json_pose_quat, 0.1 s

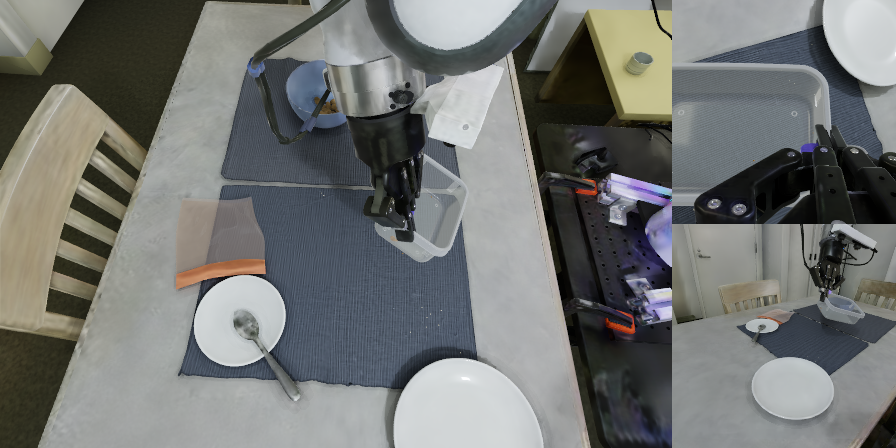R 490 84 176, -28 40 -87, 37 88 28, 5. Camera 560 297 595, 4 -46 -89, -100 -7 0
{"arm": {"position": [0.490, 0.084, 0.176], "rotation": [0.177, -0.163, -0.954, -0.177], "gripper": 0.005}}

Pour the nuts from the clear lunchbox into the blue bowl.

{"arm": {"position": [0.504, 0.094, 0.126], "rotation": [0.285, -0.186, -0.933, -0.117], "gripper": 0.000}}
